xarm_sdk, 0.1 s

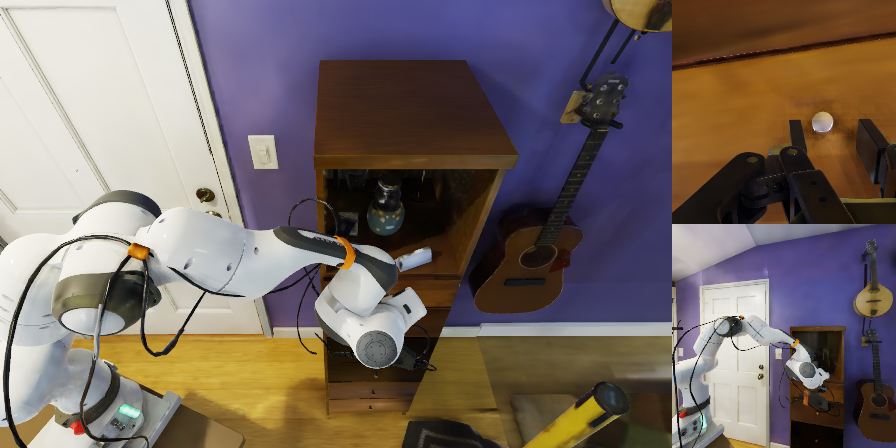R 549 468 -435, -9 74 -67, -99 -13 0, 36. Camera 624 -75 401, -26 64 -72, 92 38 0
arm.set_servo_cartesian([549.2, 468.3, -435.3, -179.8, 48.0, -82.6])
arm.set_gripper_position(352)

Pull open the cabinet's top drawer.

arm.set_servo_cartesian([553.0, 466.0, -445.5, -179.9, 48.3, -81.9])
